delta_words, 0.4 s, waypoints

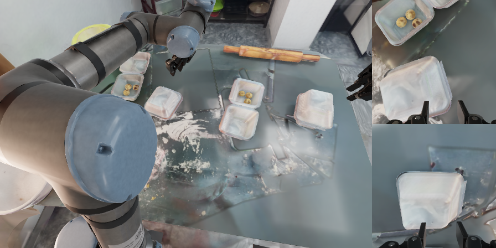R 541 567 435, -29 95 11, -36 0 -93, 41. L -77 574 591, -33 94 12, 69 16 70, 39. Camera 781, -6 86 50, 100 6 0

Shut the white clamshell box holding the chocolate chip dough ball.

R right 0 close 1 L left 82 down 44 away 132 tipnear 17 cw 28 tipleft 10 open 1
